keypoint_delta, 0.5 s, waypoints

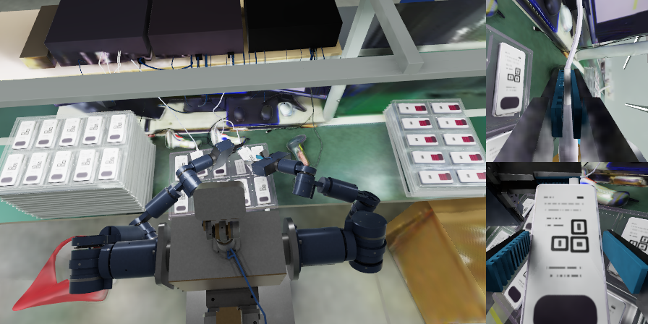R 15 1143 652, -65 58 49, 74 34 58, 62. L -38 1144 723, 73 34 60, 36 -93 8, 6. Camera 1278, -2 87 49, 100 2 0

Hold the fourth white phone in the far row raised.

R500498502512505510488493491 L498498499509480499493521495
